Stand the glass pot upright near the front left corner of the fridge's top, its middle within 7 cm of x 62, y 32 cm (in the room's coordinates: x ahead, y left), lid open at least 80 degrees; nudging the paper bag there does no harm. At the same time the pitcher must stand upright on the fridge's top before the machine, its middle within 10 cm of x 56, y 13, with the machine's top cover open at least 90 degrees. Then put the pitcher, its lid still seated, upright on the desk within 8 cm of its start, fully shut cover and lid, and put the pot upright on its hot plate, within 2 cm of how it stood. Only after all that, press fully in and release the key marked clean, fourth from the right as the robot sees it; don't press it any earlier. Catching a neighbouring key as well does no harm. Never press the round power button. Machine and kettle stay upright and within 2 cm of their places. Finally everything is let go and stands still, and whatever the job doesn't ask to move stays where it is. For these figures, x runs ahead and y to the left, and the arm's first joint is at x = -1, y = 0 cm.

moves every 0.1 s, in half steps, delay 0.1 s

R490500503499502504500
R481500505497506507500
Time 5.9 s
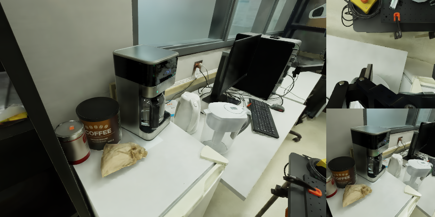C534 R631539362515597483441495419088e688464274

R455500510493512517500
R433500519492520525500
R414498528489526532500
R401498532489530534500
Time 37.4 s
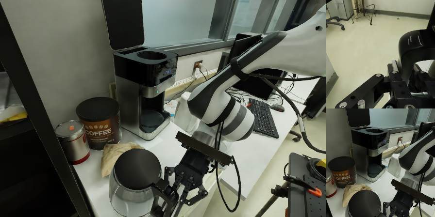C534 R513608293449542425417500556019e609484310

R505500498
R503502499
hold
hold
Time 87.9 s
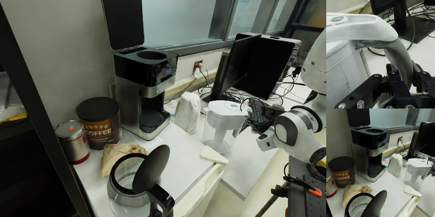C534 R622617415485529594598518510022e608488314

R493478502506500507490
R496490500
hold
R499504502
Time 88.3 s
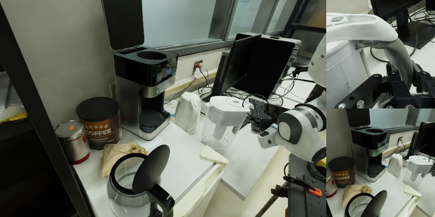C534 R621614414484527595597521510023e610485314

R499506502
R499506502
R500506504
R501506503
R501506503
R501506503
R500506504
R499504504
R497504503
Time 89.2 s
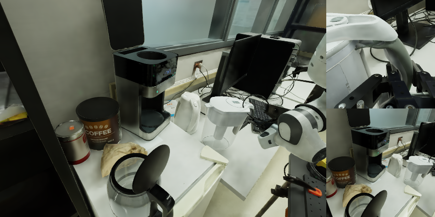C534 R621614414485527595597520510023e609486313

R497502503
hold
hold
hold
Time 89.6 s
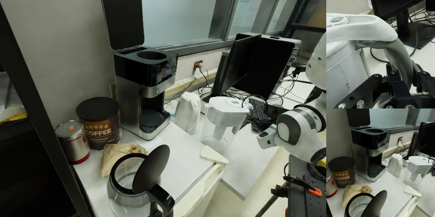C534 R620614415485526595597520510023e609486313

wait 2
R498486495
R494474489
R485438477
R479404466498504499490
R474374451498506499490
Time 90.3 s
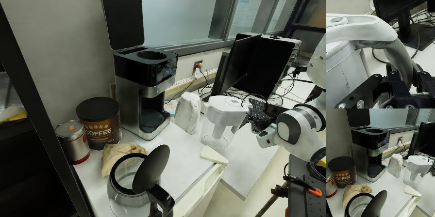C534 R619612415484525595597521511023e611484312

R472358440496508500490
R470354428493508502490
R467356425490506503490
R441366415489504511490
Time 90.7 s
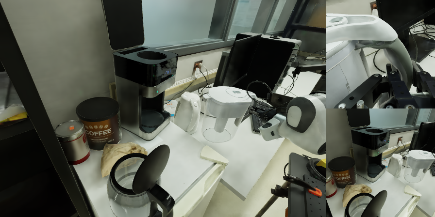C534 R618595409490524597599511507023e631469305

R426386430491500522490
R418396451495498530490
R405388452499496530490
R410406445502496518490
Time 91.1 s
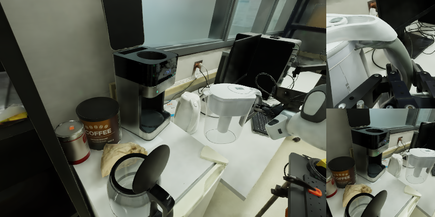C534 R613587401492528596599516504023e655461305

R416430430502494505490
R417448427503492499490
R414460423503488497490
R411464426506488496490
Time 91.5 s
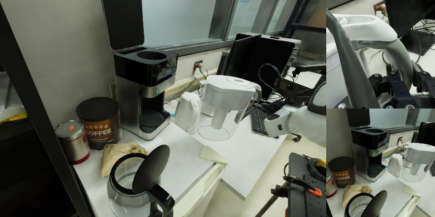C534 R604580392491529595597522502023e669461305

R411464431506488496490
R409464432508488497490
R407464431508488497490
R407464436508488497490
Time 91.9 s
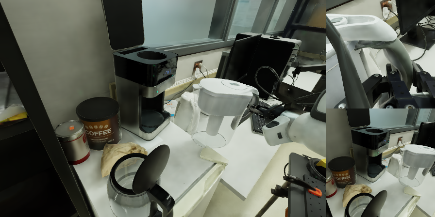C534 R595579381490530595597523504023e667460304

R403466436508486497490
R400466437508486497490
R399466439509486495490
R396468436509488495490
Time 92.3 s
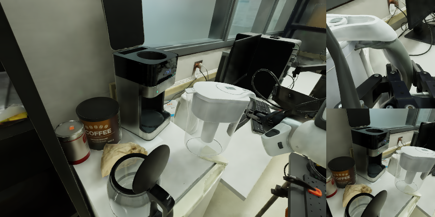C534 R586579371487530594597523506023e663460302

R394472435509488495490
R397474438510488495490
R402494444510488495490
R411508452510490495490
